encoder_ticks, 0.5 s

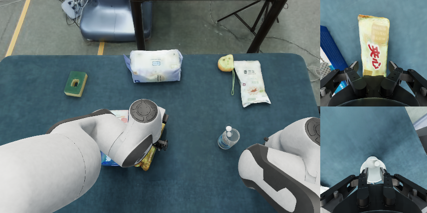R joints -11 -7 -10 -160 -3 153 62, 356 -380 105, 0 0 -100, -82 58 0, 31. L joints -17 21 -12 -134 11 153 -61, 438 -6 37, -2 2 -100, -38 -93 -1, 78. Camera 239 -51 868, 39 0 -92, -3 -100 -1
1928,1967,1932,228,2018,3786,2756,31,1853,2289,1910,521,2170,3790,1353,78

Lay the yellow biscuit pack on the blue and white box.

1929,1944,1930,244,2012,3749,2754,31,1849,2305,1913,531,2174,3811,1348,51
